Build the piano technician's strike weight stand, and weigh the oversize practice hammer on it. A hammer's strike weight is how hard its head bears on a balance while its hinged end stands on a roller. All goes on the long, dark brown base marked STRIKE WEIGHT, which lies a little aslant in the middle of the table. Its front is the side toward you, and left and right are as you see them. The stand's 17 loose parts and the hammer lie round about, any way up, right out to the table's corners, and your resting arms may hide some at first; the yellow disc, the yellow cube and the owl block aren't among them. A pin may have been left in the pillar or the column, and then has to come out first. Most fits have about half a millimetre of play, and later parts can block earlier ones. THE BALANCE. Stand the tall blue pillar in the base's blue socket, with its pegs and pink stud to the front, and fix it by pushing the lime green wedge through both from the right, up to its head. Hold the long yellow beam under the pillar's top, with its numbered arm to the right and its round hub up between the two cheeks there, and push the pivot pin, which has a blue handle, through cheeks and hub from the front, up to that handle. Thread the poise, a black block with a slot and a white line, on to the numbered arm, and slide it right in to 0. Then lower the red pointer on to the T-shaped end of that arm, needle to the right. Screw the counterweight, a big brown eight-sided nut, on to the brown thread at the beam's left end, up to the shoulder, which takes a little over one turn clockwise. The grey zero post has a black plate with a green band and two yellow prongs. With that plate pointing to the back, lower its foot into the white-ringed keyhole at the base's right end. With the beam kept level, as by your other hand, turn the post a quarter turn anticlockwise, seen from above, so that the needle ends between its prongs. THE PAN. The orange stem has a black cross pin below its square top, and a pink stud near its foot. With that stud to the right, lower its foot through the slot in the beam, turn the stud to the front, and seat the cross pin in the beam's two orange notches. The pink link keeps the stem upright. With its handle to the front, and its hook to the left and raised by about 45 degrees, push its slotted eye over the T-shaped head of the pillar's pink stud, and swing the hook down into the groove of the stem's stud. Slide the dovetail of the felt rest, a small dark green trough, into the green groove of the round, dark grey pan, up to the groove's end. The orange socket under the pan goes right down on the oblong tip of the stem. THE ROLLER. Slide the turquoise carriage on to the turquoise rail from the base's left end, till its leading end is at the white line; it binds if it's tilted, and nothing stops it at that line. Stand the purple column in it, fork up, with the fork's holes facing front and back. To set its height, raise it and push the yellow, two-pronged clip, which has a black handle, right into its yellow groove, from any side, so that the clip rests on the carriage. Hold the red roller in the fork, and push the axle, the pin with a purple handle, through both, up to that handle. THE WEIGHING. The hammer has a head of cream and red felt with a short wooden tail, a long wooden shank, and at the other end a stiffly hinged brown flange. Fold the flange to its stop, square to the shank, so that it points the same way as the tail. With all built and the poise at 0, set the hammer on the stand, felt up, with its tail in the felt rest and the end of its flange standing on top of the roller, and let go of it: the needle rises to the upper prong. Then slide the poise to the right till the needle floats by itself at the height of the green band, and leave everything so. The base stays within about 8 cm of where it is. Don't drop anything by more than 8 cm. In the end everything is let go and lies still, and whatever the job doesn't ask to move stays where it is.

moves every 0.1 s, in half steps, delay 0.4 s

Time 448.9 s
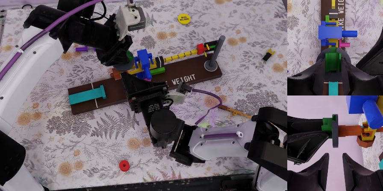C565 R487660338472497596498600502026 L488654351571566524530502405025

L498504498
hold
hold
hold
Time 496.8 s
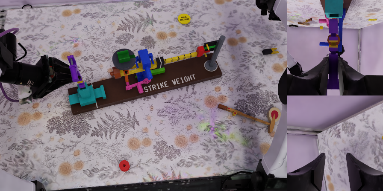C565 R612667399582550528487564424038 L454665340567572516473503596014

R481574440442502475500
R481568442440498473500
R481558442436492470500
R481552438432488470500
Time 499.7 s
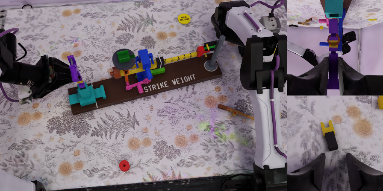C565 R604701383593537498498498400038 L454665340567572516473503596014

R517500514511502509500
R513502511509502509500
R511504509509502511500
R511506509509504511500
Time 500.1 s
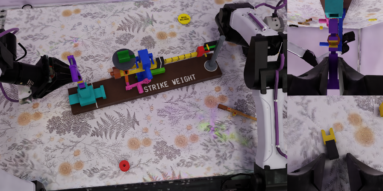C565 R608701384594535499499499400038 L454665340567572516473503596014

R505506506509504511500
R501504506509504511500
R497504506509502513500
R495504506509502513500
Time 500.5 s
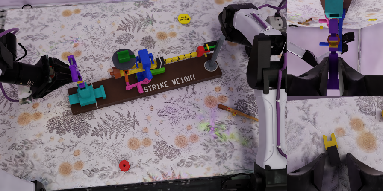C565 R610701384594534500500499400038 L454665340567572516473503596014

R495506506509502513500
R495504506507504513500
R495504506507504511462
R494504505505502508462
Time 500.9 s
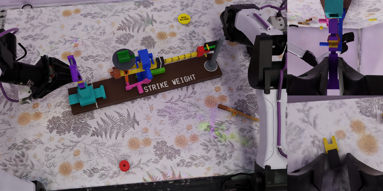C565 R611701384594534500500500400038 L454665340567572516473503596014

R494504501501502506475
R494504501502500504485
R494502501502500502485
R496502502502500502485
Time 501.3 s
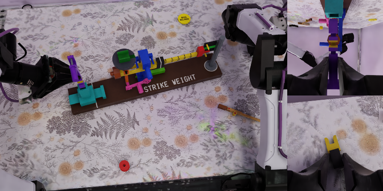C565 R612701385593536500499502400021 L454665340567572516473503596014

R496502502
R496502502
R496502502
R496502502
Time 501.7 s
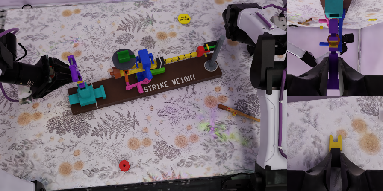C565 R611701385593537500499503400016 L454665340567572516473503596014

R496502502
R496502502
R496502502
R496502502
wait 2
R498480500
R500458500
R495422494
R491388487498496498490
R490362479499492492490
R492340477501490486490
R482326472501484484490
R475330464496480482490
R454326452492472481490
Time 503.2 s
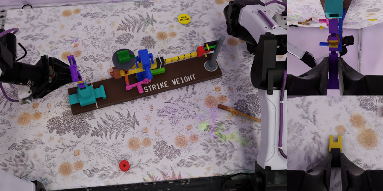C565 R609698384590545498497503400016 L454665340567572516473503596014

R439320439488466481490
R418324429488456479490
R406328424490450477490
R395346419490444477490
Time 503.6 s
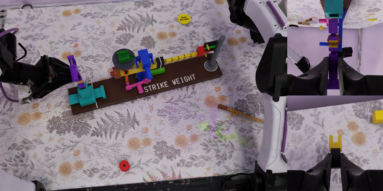C565 R604678383588546507502510400016 L454665340567572516473503596014

R388360422492440475490
R378384423492436473490
R374402425494432471490
R366420428498430472490
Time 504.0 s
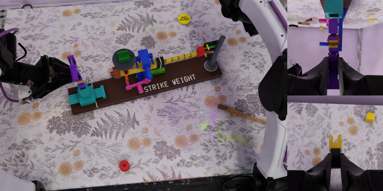C565 R587655375584547527524512404016 L454665340567572516473503596014

R363430434504428474490
R357442441510430477490
R352450447514432479490
R348464449516436479490
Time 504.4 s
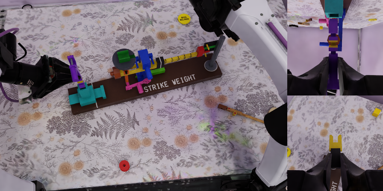C565 R564640364570546555557510419016 L454665340567572516473503596014

R346474451518438481490
R346486449519444484490
R348490449523448488490
R357496454525456492490
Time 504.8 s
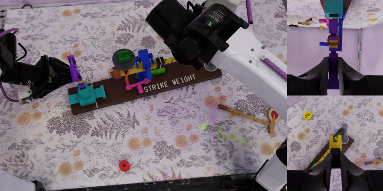C565 R538634353543544579585508449016 L454665340567572516473503596014

R363508458525460492490
R377518465525468492490
R382528470523474492490
R392540473521480492490
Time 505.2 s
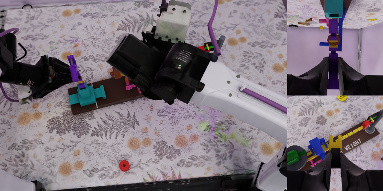C565 R511636342513541590598507482016 L454665340567572516473503596014

R400544475521482494490
R410548478520486496490
R418550479520488498490
R419558483520490500490
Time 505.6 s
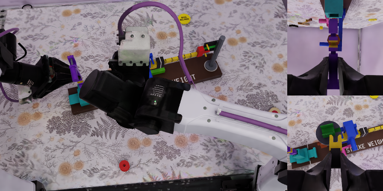C565 R491641333492537593600507506016 L454665340567572516473503596014

R421568483520492500490
R425582489520494500490
R428590496520496500490
R445590507520500502490
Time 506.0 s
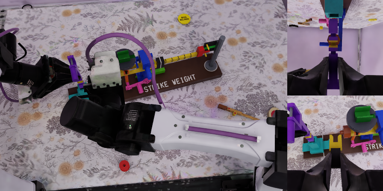C565 R476650327479534592598506520016 L454665340567572516473503596014

R458580518518504504490
R473556532518508506490
R480536540516510505490
R490512545516512505490
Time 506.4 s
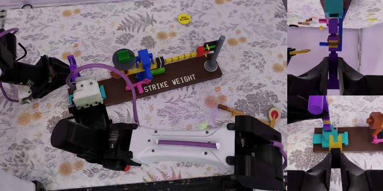C565 R464666324471532590596503529016 L454665340567572516473503596014

R500500552514514503490
R508494549512514501490
R511490539512514499490
R510488529512514499490
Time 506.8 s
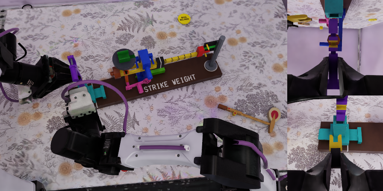C565 R457677324467529590594504533016 L454665340567572516473503596014

R510490521510514499490
R510490521510514499490
R510490521510514499490
R510488521510514501490
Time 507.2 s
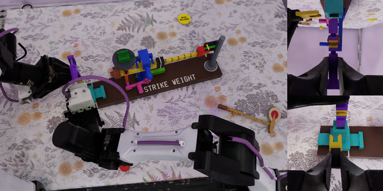C565 R457678328467528590594504533016 L454665340567572516473503596014

R512484519510514501490
R515482517510514503490
R513484513508512503490
R509490509504508500490
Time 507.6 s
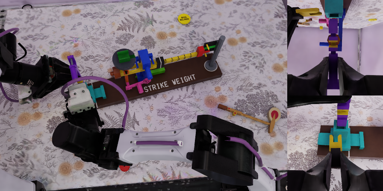C565 R456679328467528590594503533016 L454665340567572516473503596014

R506496505
hold
R502506498
R502510496
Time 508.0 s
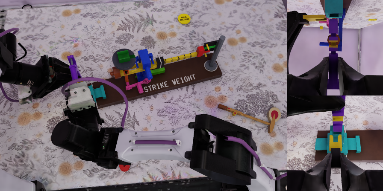C565 R457677330471524593596503529016 L454665340567572516473503596014

R502508496
R502508496
R500508496
R500506496
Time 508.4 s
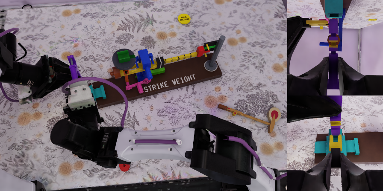C565 R457676331473523593596504527016 L454665340567572516473503596014

R498504498
R498504498
R498504498
R498502498
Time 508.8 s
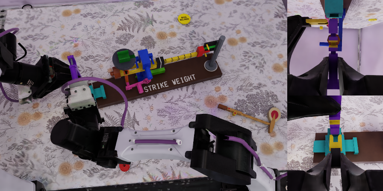C565 R458677331473524593596502527016 L454665340567572516473503596014

R498502498 L498502500
R498502498 L496506502
L496508502
R498502498 L498510500502502498490
L498514500
L498516500
L498518498
L498520498
L498522496
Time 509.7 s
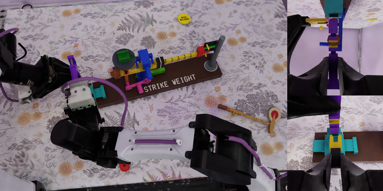C565 R458677331473524593596502527016 L454665341567572517473503596014

L498524496
L498522496
L500518498
L500516498
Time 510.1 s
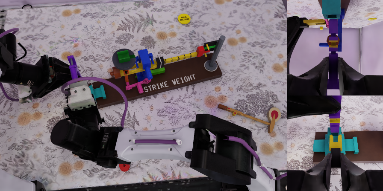C565 R458677331473524593596502527016 L454665341567572518474501597014

L500516498
L500516496
L500514496
L500510498
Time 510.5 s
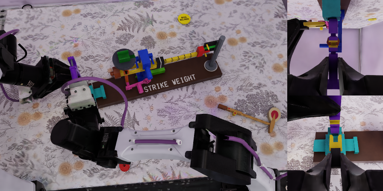C565 R458677331473524593596502527016 L454666341567572518474501597014

hold
hold
hold
hold
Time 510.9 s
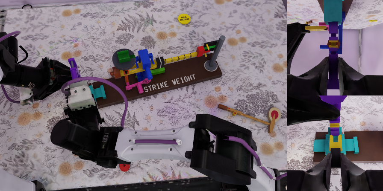C565 R458677331473524593596502527016 L454668340568572517474502596014

hold
L500504500
L500512500
L500518500
L500520500
L500516500
L500516500
L500516500
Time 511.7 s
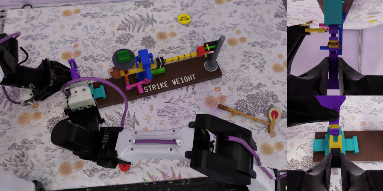C565 R458677331473524593596502527016 L454669340568572517474502596014

L500514500
L500516502
L500518502
L500514500
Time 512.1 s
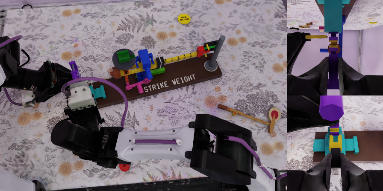C565 R458677331473524593596502527016 L454671340568571517474502597014

L500508500
hold
hold
hold
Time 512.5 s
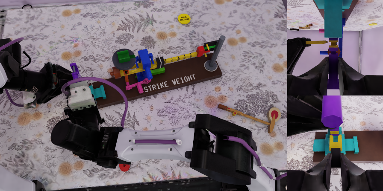C565 R458677331473524593596502527016 L454674340568571517474502597014

R498500498502498502490
R496502496506498503490
R497504494506498503490
R494498495508498503490
R496494498506498501490
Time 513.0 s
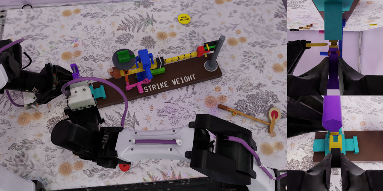C565 R458677331473524593596502527016 L454674340568571517474502597014

R498496498
hold
hold
hold
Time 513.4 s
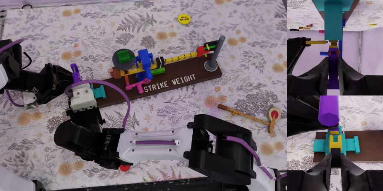C565 R458678331472522593596505528016 L454674340568571517474502597014

hold
hold
hold
hold
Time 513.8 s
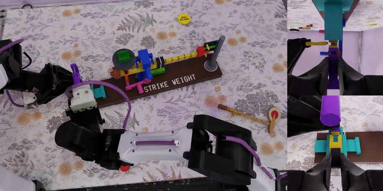C565 R457678331471521593596505529016 L454674340568571517474502597014

hold
R503500506
R503502512
R503502512
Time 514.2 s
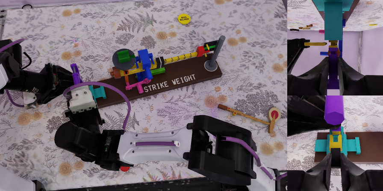C565 R457678330470521593595503530016 L454674340568571517474502597014

R503502512500504502490
R501502508
R501504508
R501504510
R499504514
R499502512
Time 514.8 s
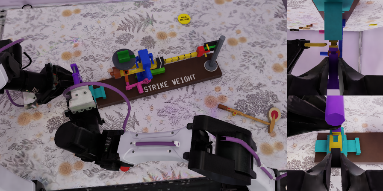C565 R457677330470521593595503530016 L454674340568571517474502597014

R499496512
R499494512
R499494512
R499494512
R499494512
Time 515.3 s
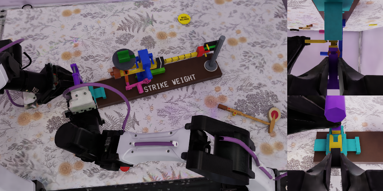C565 R457679330471521593596502529016 L454674340568571517474502597014

R499494510
R499494508
R498496504
R498496502
R498496502
R498496502
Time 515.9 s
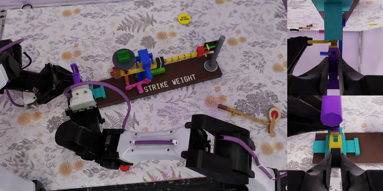C565 R458679331472521594596503529016 L454674340568571517474502597014

R498496502
R498496502
R498496502
R498496502
R498496502
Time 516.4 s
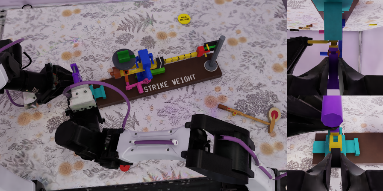C565 R458679332472521594596502528016 L454674341568571517474502597014

R498496502
R496496498
R497496494
R497496492
R497496490500498502490
R497496488
R497498486
R499498488
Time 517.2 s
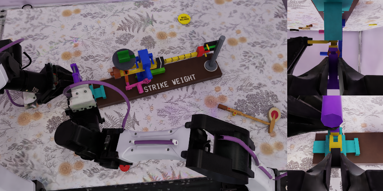C565 R457678332472521594596503528016 L454674341568571517474502597014

R499496488
R499498488
R499498488
R499498488
R499498488
R499496488
R499498490
R501498492
R503498494
R503498494
R504500496
R504500496
R504500498
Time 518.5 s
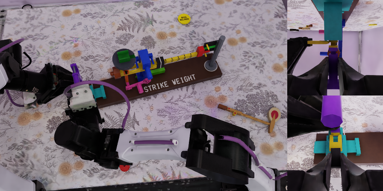C565 R457678331472521594596504528016 L454674341568571517474502597014

R504498500
R504498500
R504498500
R504498500
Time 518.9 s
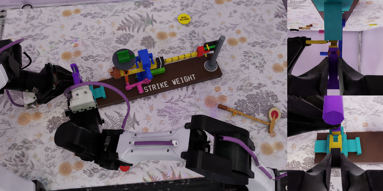C565 R457679331471521593596504528016 L454674341568571517474502597014

hold
hold
hold
hold
R502496500
R502496500
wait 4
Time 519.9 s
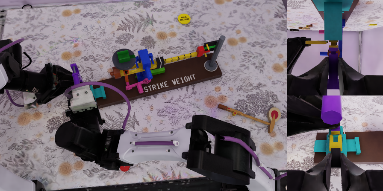C565 R457678331471521593596504529016 L454674341568571517474502597014

R498498504
R499498508
R497498510
R497498510
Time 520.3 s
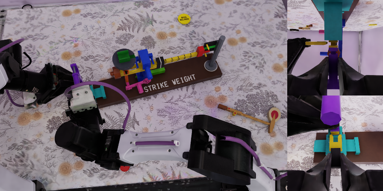C565 R458678331471521593596504529016 L454674340568571517474502597014

R495498510
R493498509
R493498509
R493498509
R493498509
R493498509
R493498509
R491496507
R492498505
R490500501
R490502499
R492502499
R492502499
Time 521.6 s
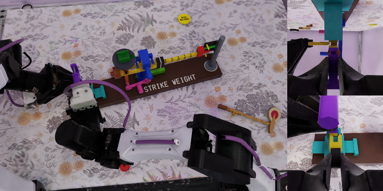C565 R458678332472521594596503528016 L454674341568571517474502597014

R494502499
R496502500
hold
hold
